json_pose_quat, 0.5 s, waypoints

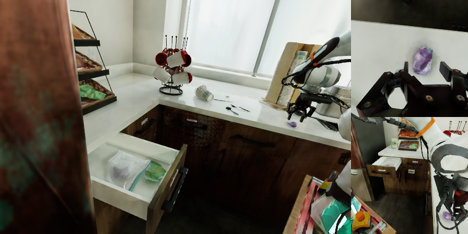R 265 -519 41, 0 0 -100, 85 53 0, 64. Camera 152 653 389, 61 -67 -42, -69 -71 12
{"arm": {"position": [0.265, -0.519, 0.041], "rotation": [0.002, -0.484, -0.875, -0.001], "gripper": 0.064}}

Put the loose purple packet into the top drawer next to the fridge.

{"arm": {"position": [0.267, -0.521, 0.012], "rotation": [0.002, -0.478, -0.879, 0.000]}}
